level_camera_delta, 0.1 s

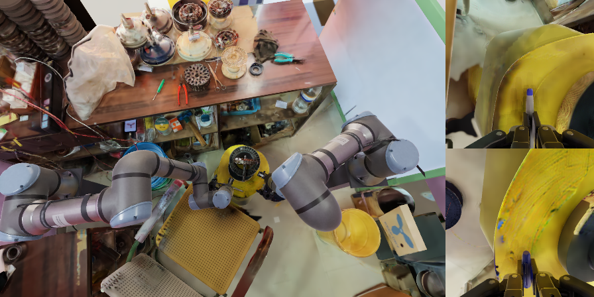R 236 1259 253, -15 89 42, -89 -31 34, 11. L 32 1261 185, 14 93 33, 36 -36 86, 7. Camera 962, 0 95 31, 100 0 0

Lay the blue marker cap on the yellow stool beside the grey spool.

R500500500500500500511 L500500501500500500514
